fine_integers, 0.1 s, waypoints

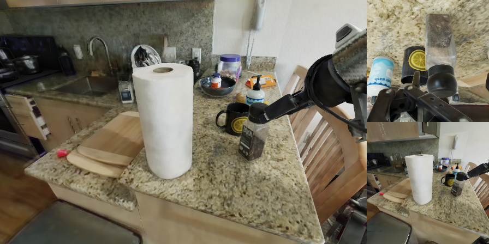R 423 156 170, 61 -11 -79, 20 98 2, 88. Camera 269 559 392, 67 -52 -53, -63 -78 -3
42294,15625,16987,2612,24618,-647,8760

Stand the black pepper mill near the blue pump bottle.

43525,14578,14444,2526,24266,-935,8760
